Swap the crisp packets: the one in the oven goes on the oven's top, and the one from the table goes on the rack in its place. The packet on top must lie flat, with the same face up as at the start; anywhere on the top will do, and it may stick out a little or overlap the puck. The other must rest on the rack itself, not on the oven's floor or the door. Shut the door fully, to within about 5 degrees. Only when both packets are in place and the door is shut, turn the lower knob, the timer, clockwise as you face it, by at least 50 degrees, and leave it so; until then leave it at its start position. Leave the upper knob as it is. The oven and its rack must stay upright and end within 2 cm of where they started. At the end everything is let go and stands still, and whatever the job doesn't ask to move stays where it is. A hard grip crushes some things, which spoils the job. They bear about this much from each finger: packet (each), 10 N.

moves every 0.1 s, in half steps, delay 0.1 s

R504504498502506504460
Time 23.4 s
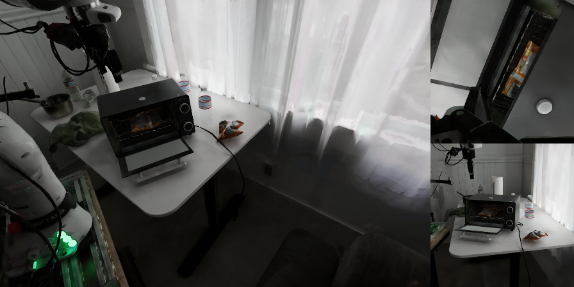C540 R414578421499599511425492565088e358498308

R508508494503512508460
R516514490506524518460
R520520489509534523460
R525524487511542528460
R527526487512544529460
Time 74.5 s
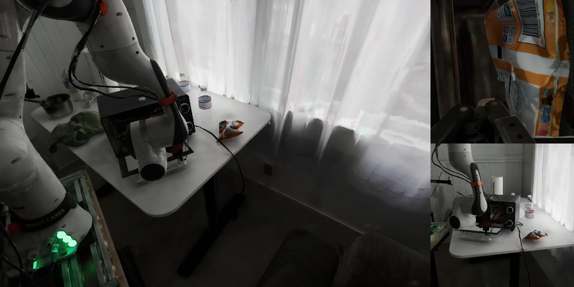C540 R428640441474521594505598479049e424508368

hold
hold
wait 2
R500492500504500501493
R500482500507500501493
R500472500509500502495
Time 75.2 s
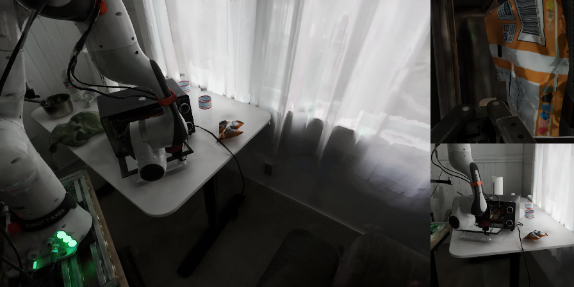C540 R428640440475521594505598479044e424508368

R499462502513498503500
R496458505517498504500
R493458505519498506500
R493470502516496506500
R493480499510496503500
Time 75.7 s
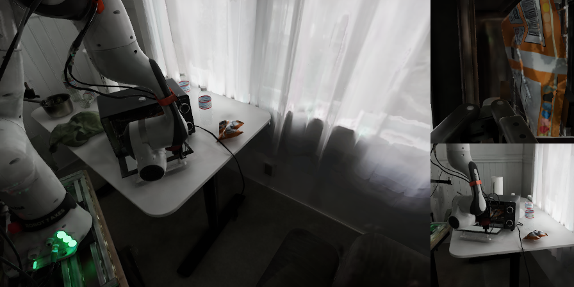C540 R428635441476515596503599486042e424507366

R491488498509496502500
R491492498506496502500
R491494498506496502500
R491494498504496501500
R494496498
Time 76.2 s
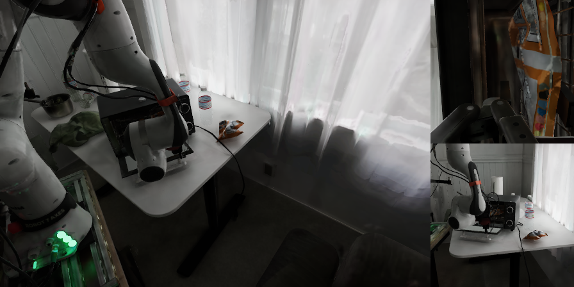C540 R428633441475512596503599488042e424507366

hold
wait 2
R500504500
R502506501
R502504501
R502504501
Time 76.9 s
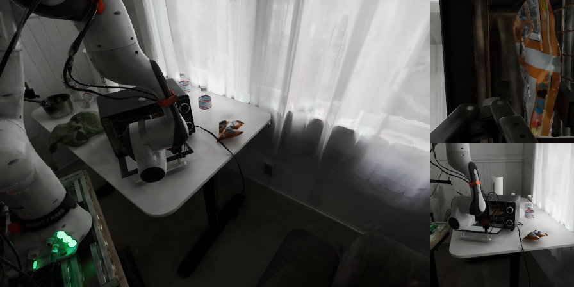C540 R427632441474511596503599489042e425507366

hold
hold
hold
hold
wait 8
R500502500500500500476
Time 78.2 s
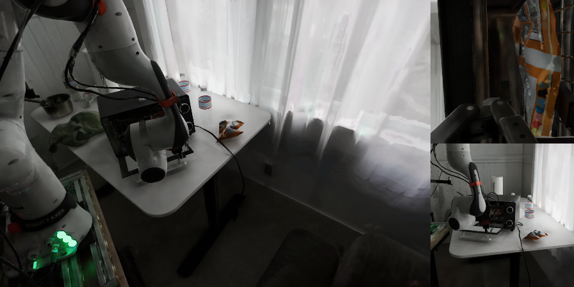C540 R427633441474511596503599489042e425507366

R500504500500500500476
R500504500500500500480
R500502500500500500490
hold
hold
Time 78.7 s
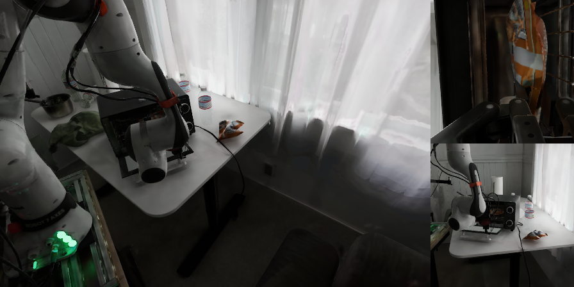C540 R427633441474511596502599489018e425508367

hold
R500498500504500501500
R500498500509500502500
R500500497513500503500
R501502496513500503500
R502502494513500503500
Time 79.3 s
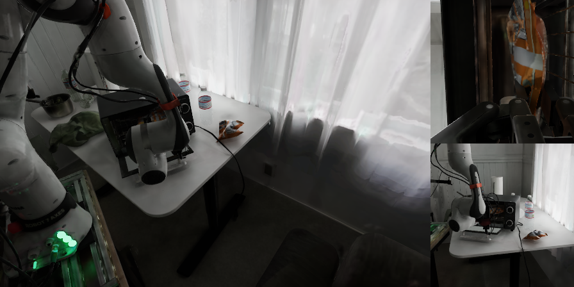C540 R427632442474507596502600494018e427509368

R504502495513500503500
R504500495509498502500
R504500495
R501500496
R500496497
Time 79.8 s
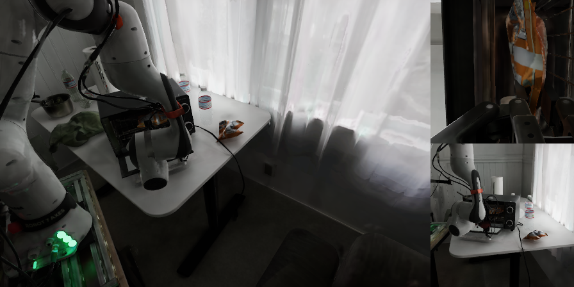C540 R428633441474501597500600499018e431513369

R500496497
R500496497
hold
hold
hold
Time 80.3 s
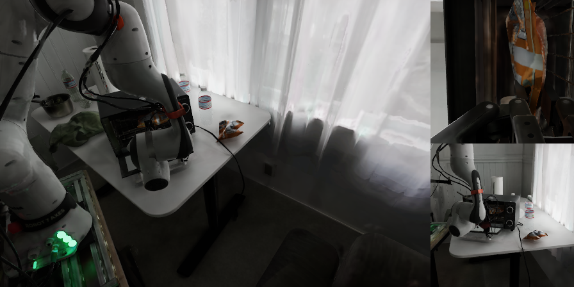C540 R428633441474500596500600500018e431513369

hold
hold
hold
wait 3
R507498482500498500500
R511494465500494500500
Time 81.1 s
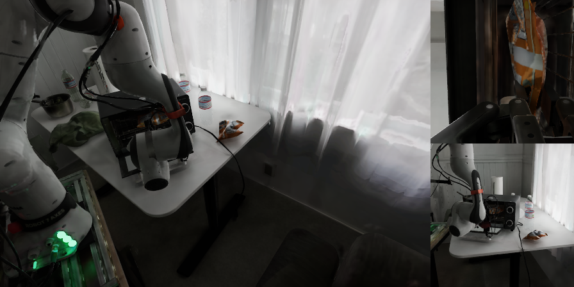C540 R427632441473500596500600500018e432513369

R520488440500490500500
R530484423500486500500
R539480415499486502500
R544480411499486502500
R534482439499490504500
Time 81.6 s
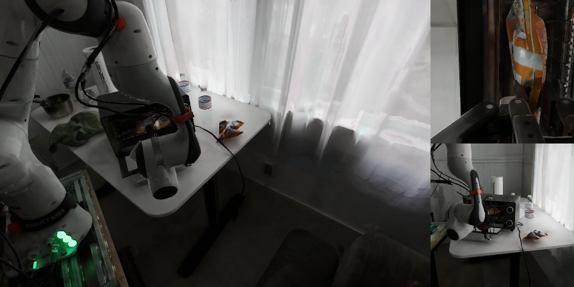C540 R430631429466500594501600500018e435513364

R538482443499492504500
R539484442499490504500
R537488448497490503500
R545490438497490503500
R550490432498490506500
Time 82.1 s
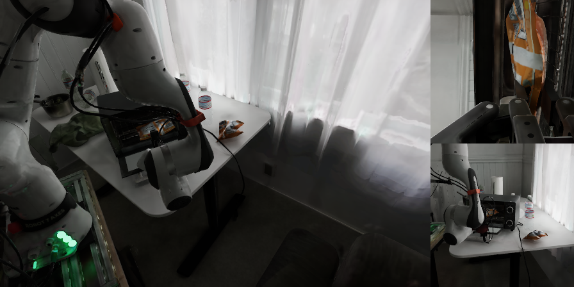C540 R437629416460500592502600501018e437513358

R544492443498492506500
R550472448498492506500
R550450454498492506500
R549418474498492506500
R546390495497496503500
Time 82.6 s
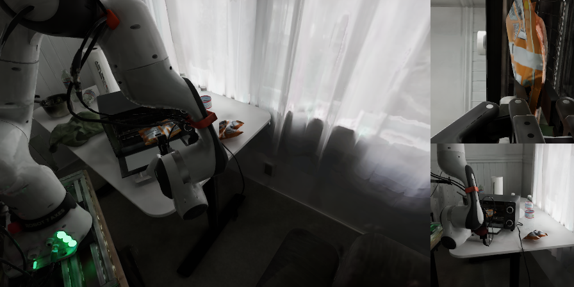C540 R445625406456500590501600501018e438512354

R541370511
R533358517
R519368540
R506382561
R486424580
